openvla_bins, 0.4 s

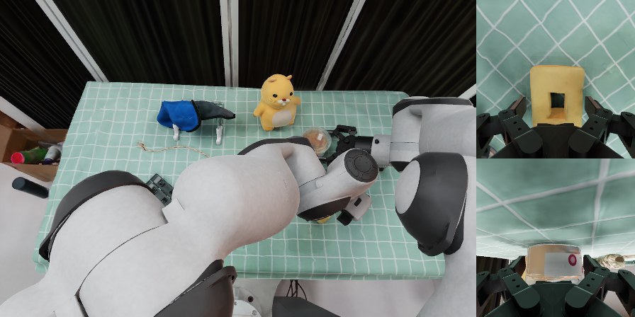R 262 -40 895, -82 -9 57, -33 88 -33, 85. L 231 131 832, 0 36 93, -68 69 -27, 85. Camera 845, 0 -36 -93

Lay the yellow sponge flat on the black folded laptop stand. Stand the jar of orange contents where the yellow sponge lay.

128 128 128 128 128 128 255 128 128 128 128 128 128 255
